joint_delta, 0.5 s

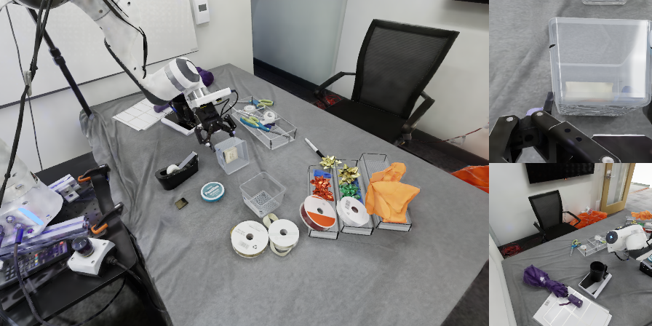R joints 12 42 -6 -108 -58 125 -40, 587 -85 59, 1 -75 -67, -100 -3 1, 87. Camera 269 -724 620, 39 63 -67, 82 -57 -6

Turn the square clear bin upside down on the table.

R502514498513499496508458
